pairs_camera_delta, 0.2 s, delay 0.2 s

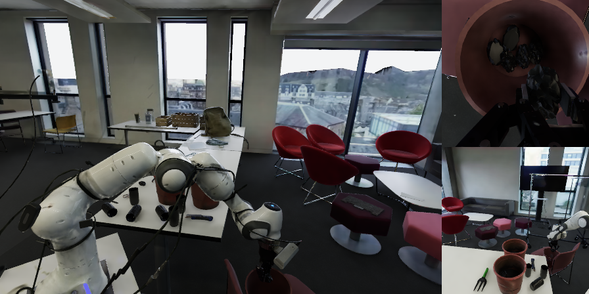R 193 566 947, -3 96 26, -68 17 -71, 38. Camera 735, 3 -96 -28

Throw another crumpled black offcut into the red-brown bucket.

position x=+24 y=+19 z=+13 rotation rx=+1.1 ry=-1.2 rz=-0.5 grip=-37
